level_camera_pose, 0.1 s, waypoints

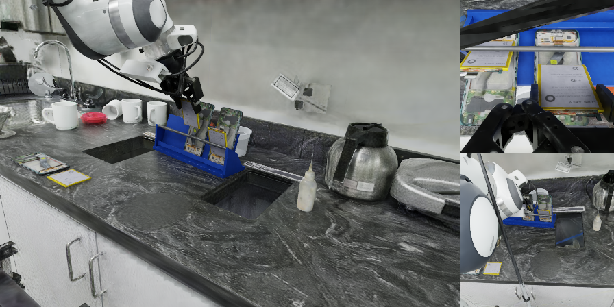R -102 163 794, 31 87 38, -77 0 63, 64. Camera 324, 2 34 94, 100 -7 0
R475541449531587538423500563064

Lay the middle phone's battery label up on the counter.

R475541449531587538422500563024
